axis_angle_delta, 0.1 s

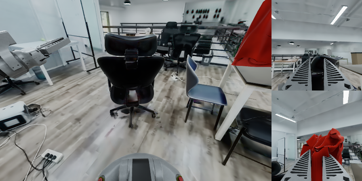R 265 -515 1201, 97 -2 26, 0 -100 -8, 37. L 421 343 1106, 79 -56 25, -58 -81 1, 42. Base. Head 0 33. Camera -120 23 1179, 84 0 -54, -1 -100 -1

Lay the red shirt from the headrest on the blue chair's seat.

right position: 0.0 -1.0 -0.3; rotation: 0.03 0.24 -0.97 1.6; gripper: 0.0
left position: 0.1 0.5 -0.6; rotation: 0.63 -0.22 0.74 0.8; gripper: 3.6
base: 0.0 0.0 0.0
